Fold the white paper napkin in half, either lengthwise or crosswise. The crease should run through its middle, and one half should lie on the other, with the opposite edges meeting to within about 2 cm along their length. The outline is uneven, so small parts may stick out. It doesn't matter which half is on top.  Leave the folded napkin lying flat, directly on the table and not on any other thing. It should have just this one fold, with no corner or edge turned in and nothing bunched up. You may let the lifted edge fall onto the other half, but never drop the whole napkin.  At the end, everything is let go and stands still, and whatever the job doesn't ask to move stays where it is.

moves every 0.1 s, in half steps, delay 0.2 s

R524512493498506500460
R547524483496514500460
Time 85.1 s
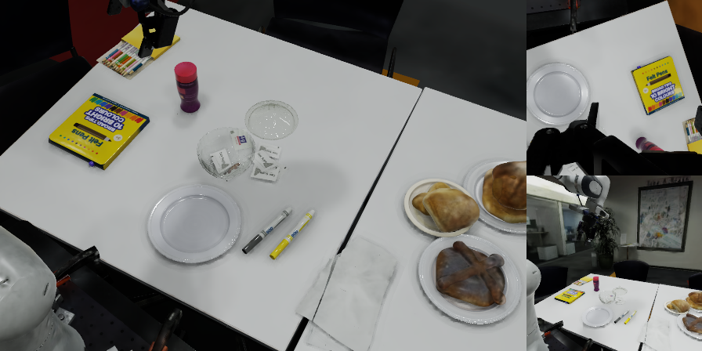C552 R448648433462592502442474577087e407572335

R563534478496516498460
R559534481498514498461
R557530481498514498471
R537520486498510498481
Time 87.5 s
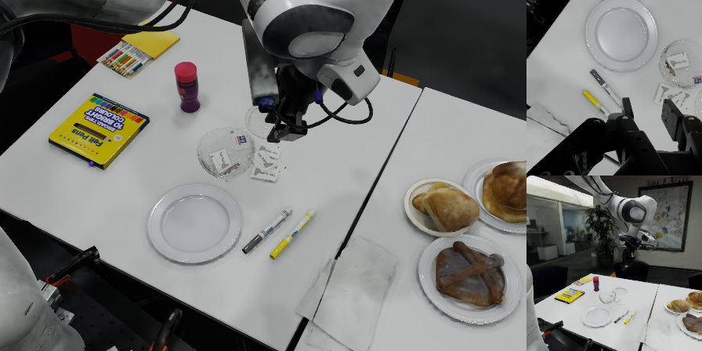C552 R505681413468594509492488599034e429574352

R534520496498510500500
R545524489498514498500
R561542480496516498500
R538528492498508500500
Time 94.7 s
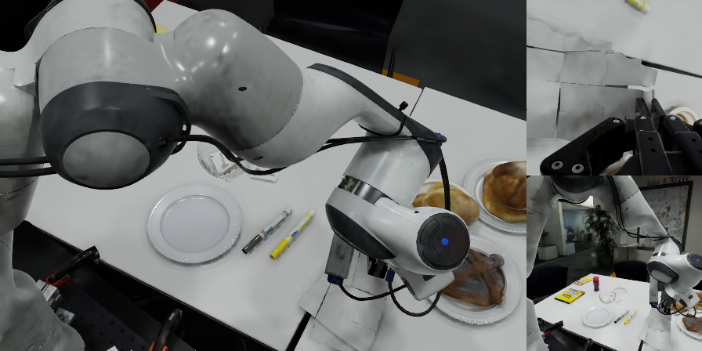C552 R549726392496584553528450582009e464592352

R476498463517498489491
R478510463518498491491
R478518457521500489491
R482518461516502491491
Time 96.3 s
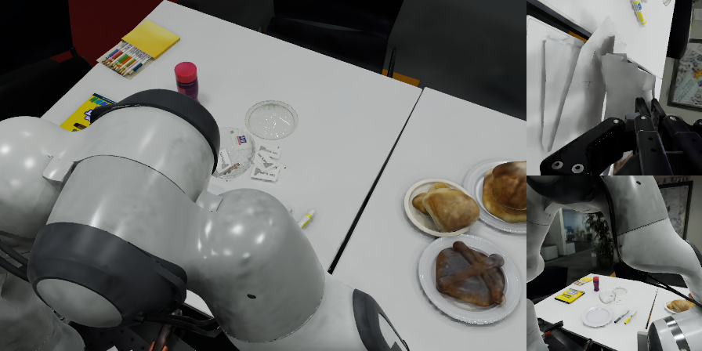C552 R534734362514542590506409541009e472602324

R495508486504500494491
R495508490
R493508490502500496491
R496506494
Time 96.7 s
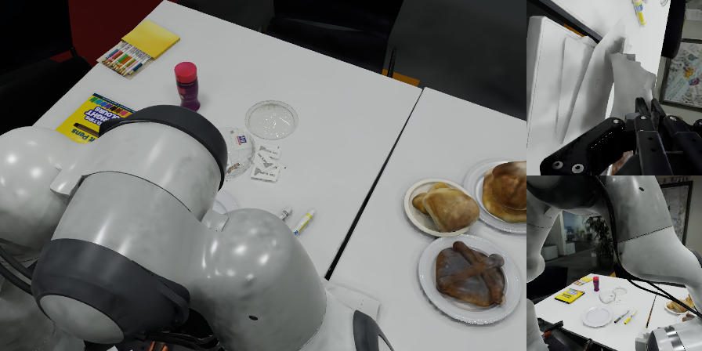C552 R533736359516538591503408538009e473604322

R500502496
hold
hold
hold
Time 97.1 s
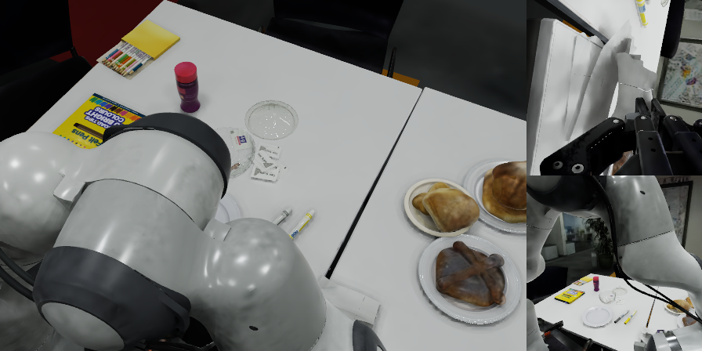C552 R533737358517537591501407537009e474605321

hold
hold
R496498494500500500526
R493496488500500500526
R489488477500500500526
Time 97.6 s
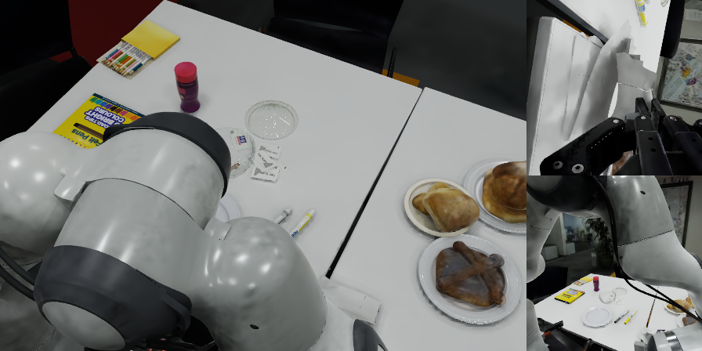C552 R533737358517537591501407537009e474605321

R482482469500500500516
R482462467490498505506
R482448471479498511500
R491428486469498514500
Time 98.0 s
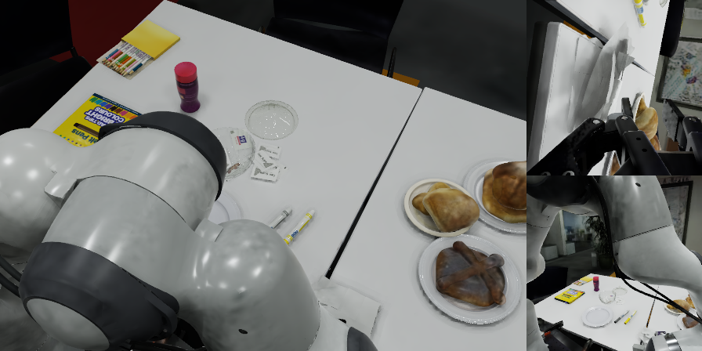C552 R531734353517538591502408538035e471602321

R492424498465500516500
R494432504467500516500
R500438508469498514500
R500470504482498509500
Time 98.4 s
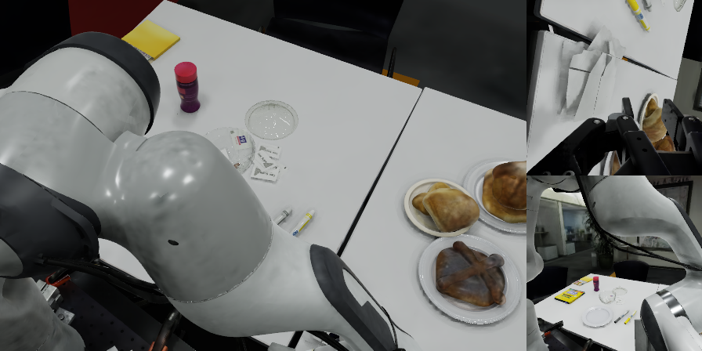C552 R529720350512558580511419557034e458587329

R498496500494500504500
R494512492
R500504496
R502496502
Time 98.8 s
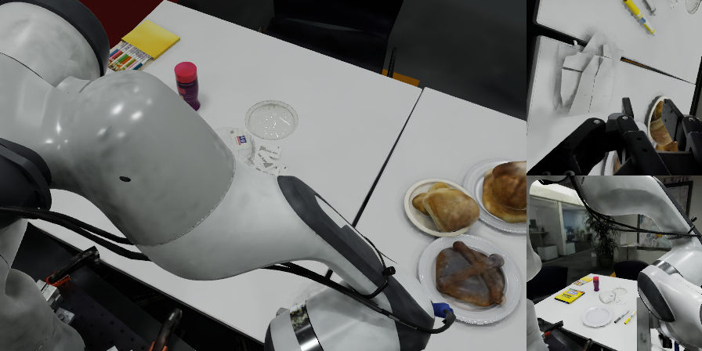C552 R529714351508567574515426566034e449581333

hold
hold
hold
hold
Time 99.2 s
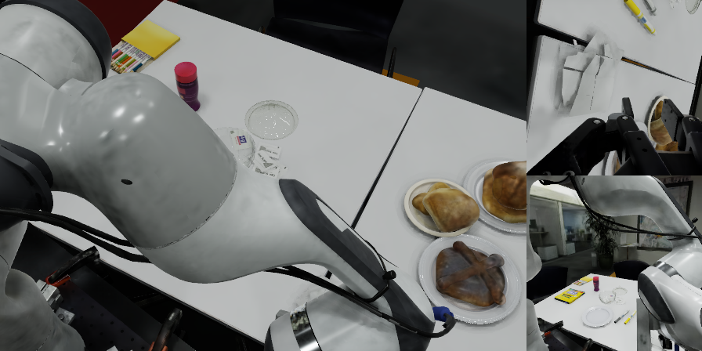C552 R529714351509567574514426566034e450582333

hold
hold
hold
hold
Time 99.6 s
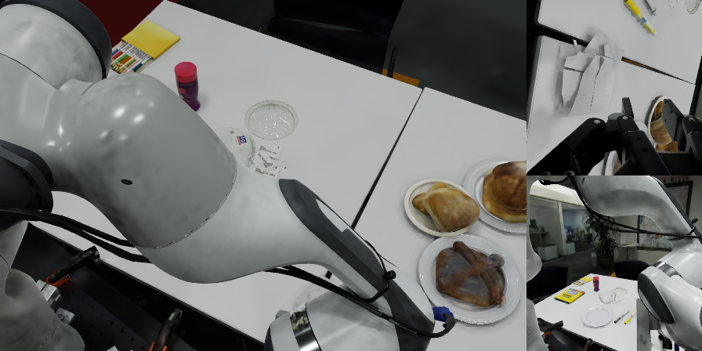C552 R529714351508567574514426566034e450582333

hold
hold
hold
hold
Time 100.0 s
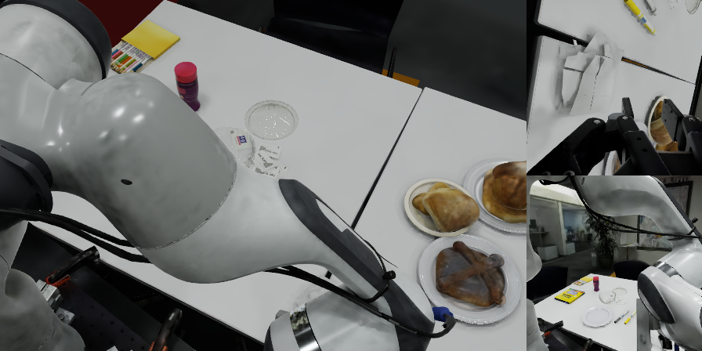C552 R529714351509567574515426566034e450582333

hold
hold
hold
hold
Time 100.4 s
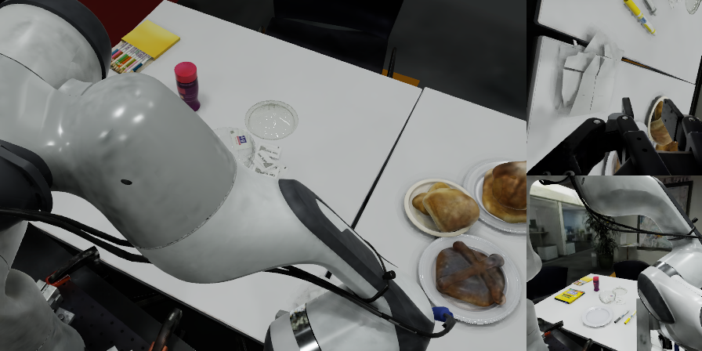C552 R529714351508567574514426566034e450582333

done
